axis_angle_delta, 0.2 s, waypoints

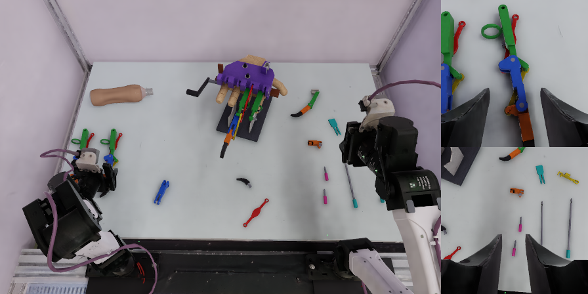R 242 -283 268, 83 7 -55, 9 -100 0, 27. L 285 407 40, 94 -9 -32, -10 -99 -2, 62. Camera -174 18 958, 51 2 -86, 2 -100 -1

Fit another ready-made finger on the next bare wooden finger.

right position: 0.0 0.0 0.0; rotation: -0.41 0.85 0.34 0.1; gripper: 2.8
left position: 1.8 0.0 -0.1; rotation: 0.56 -0.62 0.54 0.9; gripper: 6.2
